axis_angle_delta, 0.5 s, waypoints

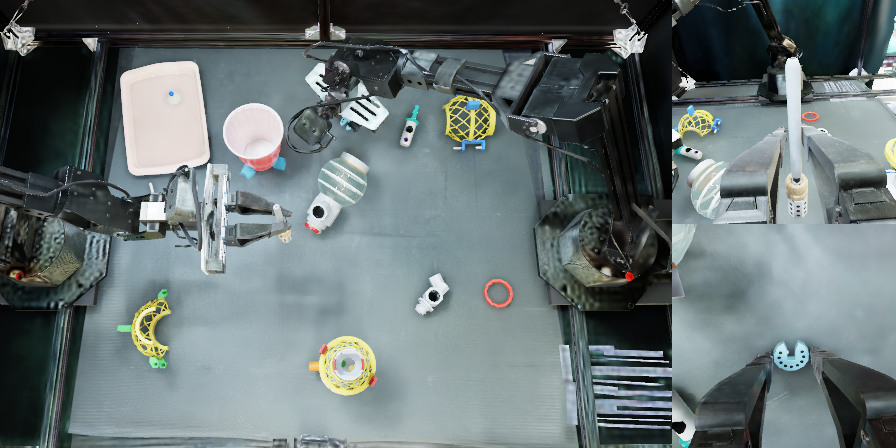R 252 -44 12, 0 0 -100, 64 76 0, 27. L 1 52 208, 0 -100 1, -100 0 2, 5. Camera -207 -15 934, 27 -1 -96, 0 -100 1

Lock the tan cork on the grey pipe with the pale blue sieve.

right position: 0.0 0.0 3.7; rotation: -0.86 0.50 0.03 0.1; gripper: 0.0
left position: 0.0 0.0 0.0; rotation: 0.91 0.08 0.41 0.1; gripper: 0.0
